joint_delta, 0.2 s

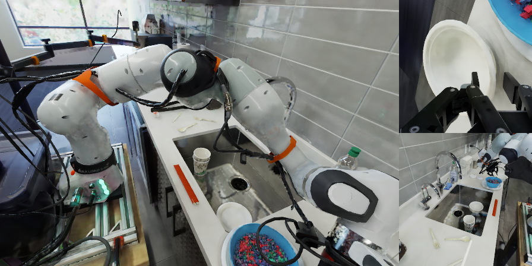R joints -18 65 -42 -71 0 113 18, 382 -593 233, -59 -28 -76, 67 35 -65, 36. Camera 105 -601 774, 35 76 -55, 92 -39 5

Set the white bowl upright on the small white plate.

R491503505493506530498499
